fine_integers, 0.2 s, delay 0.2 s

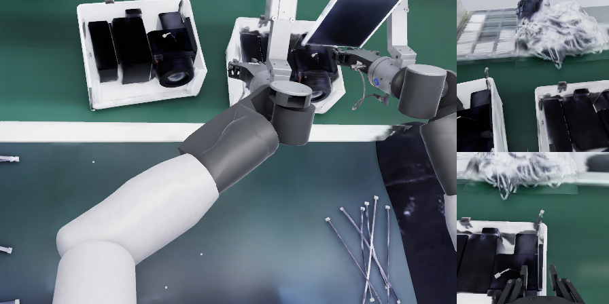R 648 -275 163, 73 4 -68, 4 -100 -1, 29. L 609 -58 158, 74 -2 -67, -3 -100 0, 30. Camera 130 199 877, 37 -25 -90, -10 -97 23
64779,-27453,16266,-28524,-539,-12416,2942,60925,-5804,15837,28612,-341,12641,2983

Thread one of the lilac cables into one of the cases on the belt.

52076,-28817,14453,-28445,-1426,-12296,3022,51971,1692,16803,27784,-2866,12295,2984
